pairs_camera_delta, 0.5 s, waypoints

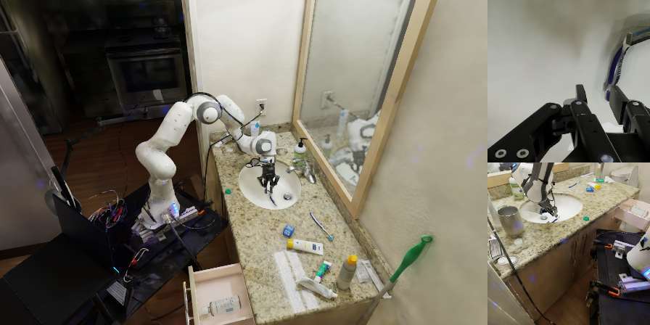R 143 166 1802, 1 99 16, 93 -7 37, 30. Camera 1211, 0 -77 -64

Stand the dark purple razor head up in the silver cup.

position x=+17 y=+40 z=+38 rotation rx=-1.1 ry=+1.9 rz=+0.6 grip=-1
